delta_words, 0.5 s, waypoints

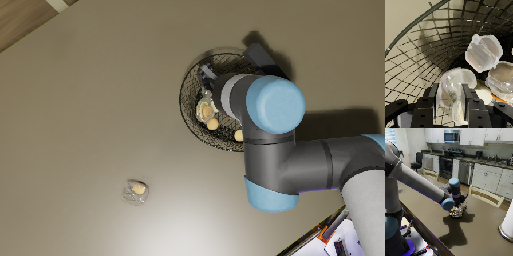R 43 949 193, -27 93 26, 66 37 -65, 24. Camera 1004, 0 99 13, 100 0 0

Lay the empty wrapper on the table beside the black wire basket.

R left 2 up 4 away 2 tipaway 0 close 21
